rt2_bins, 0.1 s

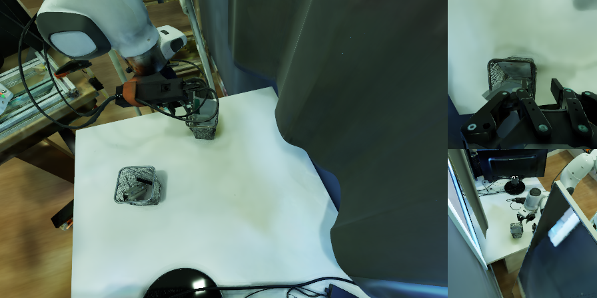R 457 432 154, 14 15 -98, -68 -71 -20, 41. Camera 801 272 628, -32 31 -89, 69 73 1

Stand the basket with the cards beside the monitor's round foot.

0 129 130 120 128 128 128 139
